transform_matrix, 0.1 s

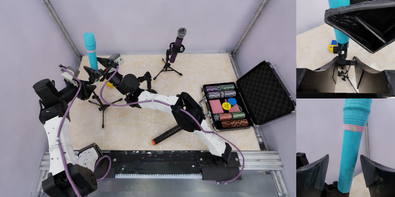R 358 284 354, 51 69 52, 85 -50 -17, 70. L 299 313 275, 84 -49 -25, -50 -86 -1, 38. Camera -109 18 862, 49 3 -87, 0 -100 -4
right matrix: -0.141 0.849 0.509 0.358 -0.525 -0.500 0.689 0.284 0.839 -0.170 0.517 0.354; gripper: 0.070
left matrix: 0.211 -0.505 0.837 0.299 -0.134 -0.863 -0.487 0.313 0.968 -0.010 -0.249 0.275; gripper: 0.038

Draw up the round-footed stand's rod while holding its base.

right matrix: -0.163 0.854 0.494 0.341 -0.559 -0.493 0.667 0.260 0.813 -0.168 0.558 0.362
left matrix: 0.196 -0.512 0.836 0.300 -0.140 -0.859 -0.492 0.312 0.970 -0.021 -0.240 0.281; gripper: 0.064
